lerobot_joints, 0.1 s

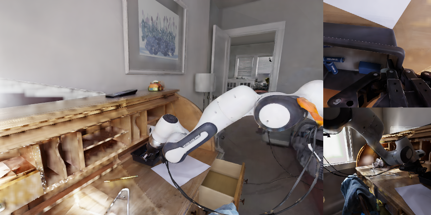R joints 13 61 1 -69 -21 163 11, 856 215 55, 56 4 -83, -32 93 -18, 7. Camera 165 670 537, 75 -63 -21, -64 -77 -1
{"j1.pos": 13.3, "j2.pos": 61.0, "j3.pos": 0.7, "j4.pos": -68.7, "j5.pos": -21.2, "j6.pos": 163.3, "j7.pos": 11.1, "grip.pos": 8}

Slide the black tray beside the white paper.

{"j1.pos": 17.0, "j2.pos": 49.6, "j3.pos": -4.6, "j4.pos": -89.2, "j5.pos": -23.9, "j6.pos": 172.2, "j7.pos": 17.8, "grip.pos": 0}
